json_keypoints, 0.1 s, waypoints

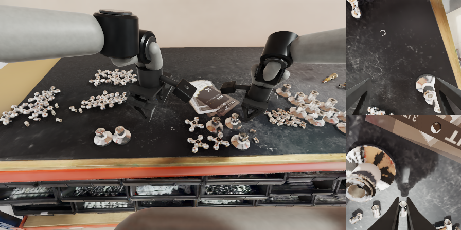R 466 -198 27, 1 -1 -100, 88 -47 1, 9. L 412 108 114, 0 -1 -100, -90 43 0, 77. Base. Camera 68 58 439, 70 0 -71, 0 -100 0
{"right": {"points": [465.6, -196.7, 146.9, 453.7, -191.4, 26.7, 479.2, -205.1, 27.1]}, "left": {"points": [412.3, 108.7, 233.5, 368.4, 128.7, 113.5, 455.9, 87.3, 113.6]}, "base": [0.0, 0.0, 0.000]}

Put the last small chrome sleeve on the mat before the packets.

{"right": {"points": [463.2, -194.4, 137.1, 452.9, -190.3, 17.2, 470.7, -199.6, 17.0]}, "left": {"points": [410.3, 108.1, 233.3, 367.7, 128.4, 112.5, 456.7, 86.7, 114.1]}, "base": [-0.1, 0.0, 0.001]}
